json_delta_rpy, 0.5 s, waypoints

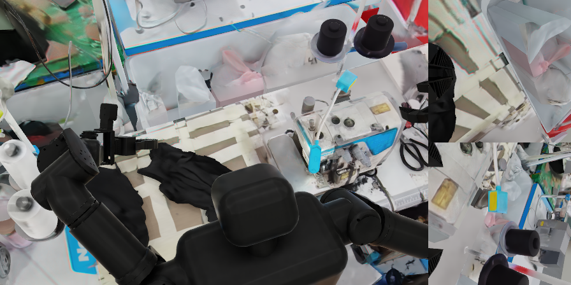R 265 -549 299, 72 39 -57, 48 -88 0, 94. L 508 118 66, 16 -77 -62, -63 -56 53, 9. Camera -251 197 1327, 48 -18 -86, -35 -94 0

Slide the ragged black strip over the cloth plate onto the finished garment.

{"left": {"position": {"x": -85.4, "y": -11.5, "z": 92.2}, "rotation": {"roll": -4.8, "pitch": 6.4, "yaw": 9.4}, "grip": 0.00}}
